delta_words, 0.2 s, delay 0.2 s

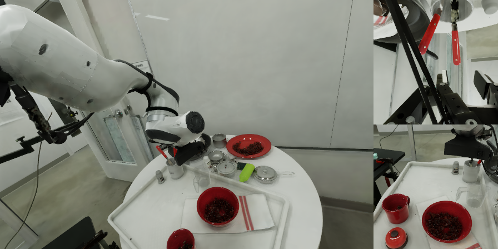R -182 358 646, -49 53 69, -80 3 -60, 38. Camera 594, -10 39 91, 97 24 0

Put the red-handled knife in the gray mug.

R left 3 up 3 near 4 tipaway 0 open 1
